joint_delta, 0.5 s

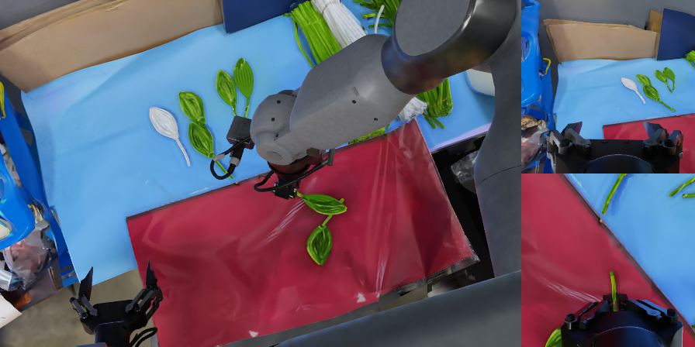R joints 22 78 -118 81 113 -36 8, 354 -115 26, -12 -6 -99, 81 -58 -6, 6. L joints 114 -72 -26 -123 -13 14 -3, 286 194 162, 79 -15 -59, -15 -99 4, 88. Camera 123 14 1188, 23 -7 -97, -28 -96 0

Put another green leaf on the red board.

R507512480498511514492494
